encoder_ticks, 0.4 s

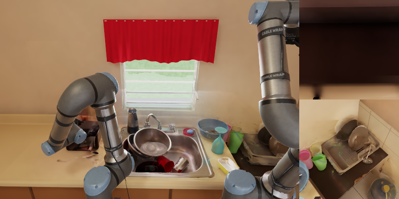R joints -95 -71 -57 -113 71 30, 289 -558 712, 43 -37 -82, -65 -76 0, 87. L joints -32 -100 -134 -18 65 54, 462 578 67, 50 0 -86, 0 -100 0, 87. Camera -640 66 875, 92 2 -40, 2 -100 0
965,1243,1402,762,2854,2385,87,1683,905,523,1840,2785,2660,87

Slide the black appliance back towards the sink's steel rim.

965,1243,1402,762,2854,2385,87,1629,865,567,1860,2802,2605,87
